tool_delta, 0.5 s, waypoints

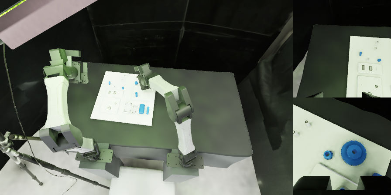R -9 893 613, -21 81 55, 94 0 35, 10. L -346 680 513, -1 75 66, 100 4 -3, 74. Camera 932, 1 86 52, 100 -1 0

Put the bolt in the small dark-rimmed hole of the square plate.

R524495466500500499490 L478493500495486502500
